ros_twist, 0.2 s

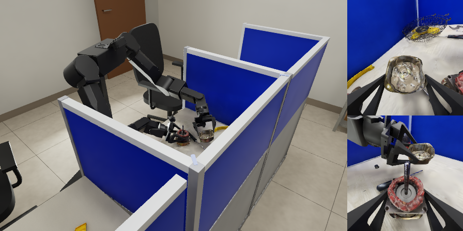R 428 1 55, 88 35 -33, 37 -93 1, 70. L 561 26 90, 37 -84 -39, -93 -29 -23, 83. Camera 732 -1009 912, -27 78 -56, 94 33 0

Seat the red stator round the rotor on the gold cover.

right_twist: {linear: {x: -0.001, y: -0.002, z: -0.027}, angular: {x: 0.00, y: 0.00, z: 0.00}}
right_gripper: {position: 0.050}
left_twist: {linear: {x: 0.000, y: 0.000, z: 0.000}, angular: {x: 0.00, y: 0.00, z: 0.00}}
left_gripper: {position: 0.065}
